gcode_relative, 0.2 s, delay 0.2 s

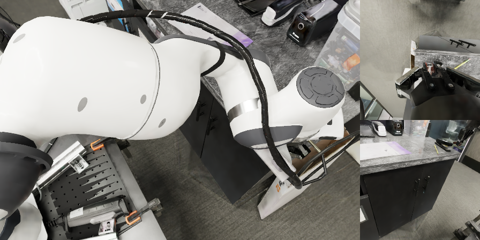R 728 -169 65, 23 3 -97, -12 99 0, 25. Camera 367 -263 706, 22 39 -89, 87 -49 0

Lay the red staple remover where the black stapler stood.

G91 G1 X0.2 Y0.1 Z0.3 A0.0 B0.0 C0.0 S0.4
